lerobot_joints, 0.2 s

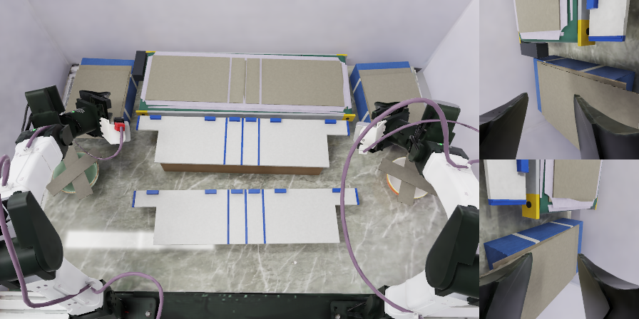R joints -14 100 64 -9 -42 -105, 473 -334 153, 68 52 -51, 57 6 82, 53. L joints 15 103 71 -15 43 107, 488 349 162, 67 -52 -53, -59 5 -80, 54. Camera 6 6 914, 41 1 -91, 2 -100 0
{"right_j1.pos": -14.0, "right_j2.pos": 99.9, "right_j3.pos": 64.1, "right_j4.pos": -8.6, "right_j5.pos": -42.3, "right_j6.pos": -105.2, "right_grip.pos": 62, "left_j1.pos": 15.0, "left_j2.pos": 102.9, "left_j3.pos": 71.4, "left_j4.pos": -14.6, "left_j5.pos": 42.5, "left_j6.pos": 106.7, "left_grip.pos": 63}

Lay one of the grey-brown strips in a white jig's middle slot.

{"right_j1.pos": -18.2, "right_j2.pos": 100.6, "right_j3.pos": 74.9, "right_j4.pos": -29.2, "right_j5.pos": -36.4, "right_j6.pos": -103.1, "right_grip.pos": 63, "left_j1.pos": 18.6, "left_j2.pos": 103.0, "left_j3.pos": 78.6, "left_j4.pos": -30.9, "left_j5.pos": 38.3, "left_j6.pos": 100.2, "left_grip.pos": 63}
